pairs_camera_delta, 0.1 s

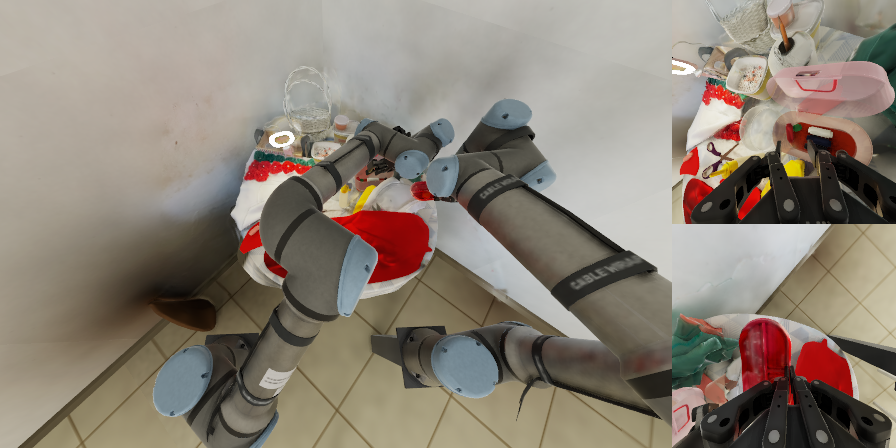R 343 -90 698, -2 42 91, 6 90 -42, 5. L 148 -209 841, -48 14 87, 87 -9 49, 45. Camera 762, 3 -46 -89

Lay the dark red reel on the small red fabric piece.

R: position x=+0 y=+0 z=+0 grip=-5 | L: position x=+0 y=+0 z=+0 rotation rx=+0.0 ry=+0.0 rz=+0.1 grip=-2
